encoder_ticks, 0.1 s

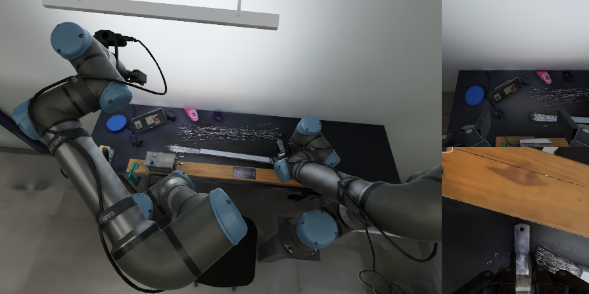R joints -60 -82 -146 -41 89 193, 333 -270 28, 0 0 -100, -29 96 0, 19. L joints -46 -54 -109 -85 72 39, 378 365 426, 49 0 -87, 1 -100 1, 88. Camera -176 13 1028, 48 3 -87, 9 -100 2
1370,1114,384,1587,3058,4244,19,1524,1431,809,1077,2862,2497,88

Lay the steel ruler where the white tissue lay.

1362,1134,448,1502,3059,4235,1,1524,1431,809,1077,2862,2497,88
